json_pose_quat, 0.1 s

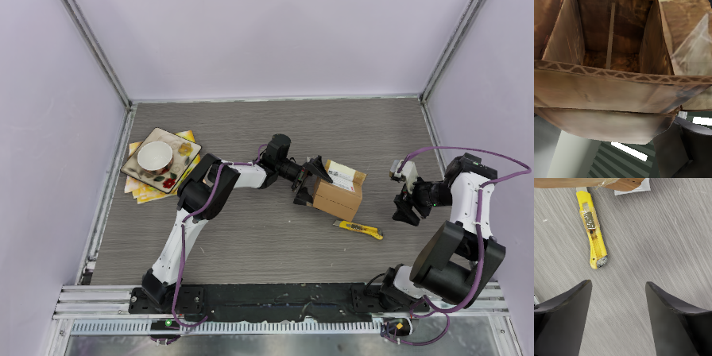R 218 -341 132, 31 56 -77, 87 -50 -2, 58. L 268 -136 133, -50 -87 -5, 53 -35 77, 81. Camera -171 -2 956, 51 3 -86, 0 -100 -3
{"right": {"position": [0.218, -0.341, 0.132], "rotation": [0.176, -0.815, -0.469, -0.290], "gripper": 0.058}, "left": {"position": [0.268, -0.136, 0.133], "rotation": [0.567, 0.723, 0.059, -0.389], "gripper": 0.081}}

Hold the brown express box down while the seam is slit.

{"left": {"position": [0.266, -0.136, 0.134], "rotation": [0.568, 0.723, 0.055, -0.389], "gripper": 0.069}}
